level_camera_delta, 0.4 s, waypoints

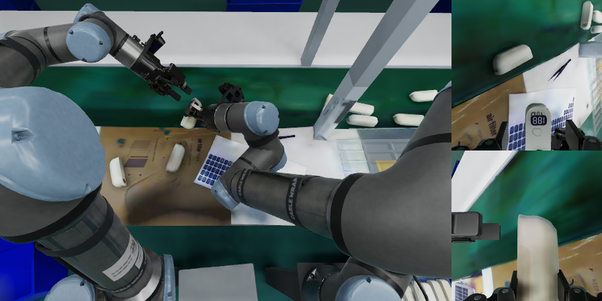R -107 621 420, -63 64 44, 64 75 -17, 39. L -137 588 485, 68 70 -19, 68 -71 -18, 62. Camera 774, 0 90 43, 100 0 0

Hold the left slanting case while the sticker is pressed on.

R500500500500500500461 L497495501501500500501
